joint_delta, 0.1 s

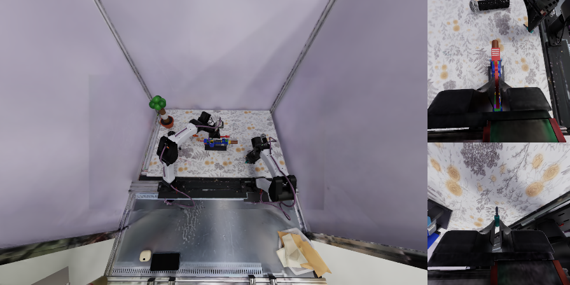R joints 6 66 44 -60 2 60, 179 -262 78, 16 -2 -99, -80 -59 -12, 11. L joints -33 112 94 -34 47 39, 342 -44 169, -4 -85 -53, -100 3 4, 7. Camera -175 -4 972, 50 0 -87, 1 -100 0

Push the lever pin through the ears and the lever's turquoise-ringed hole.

R579550556543450469489 L492508475534487517493
